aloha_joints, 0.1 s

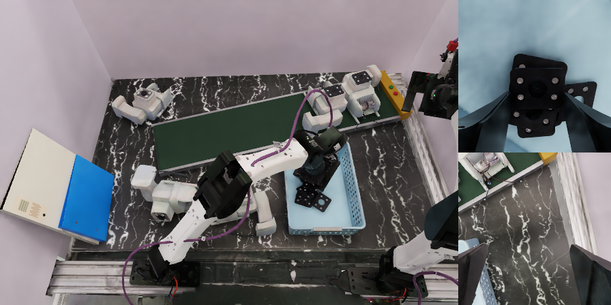R joints -13 91 96 -51 -1 1, 399 -395 262, 68 -16 -72, -23 -97 0, 89. L joints -56 135 114 -48 0 -20, 282 -128 33, 21 -31 -93, -59 -80 13, 53. Camera -182 65 968, 52 7 -85, 5 -100 -5
[-0.972, 2.351, 1.997, -0.843, -0.008, -0.348, 0.58, -0.229, 1.589, 1.677, -0.893, -0.011, 0.013, 0.97]

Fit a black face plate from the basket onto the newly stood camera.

[-0.973, 2.348, 2.026, -0.877, -0.008, -0.348, 0.50, -0.229, 1.589, 1.677, -0.893, -0.011, 0.013, 0.97]
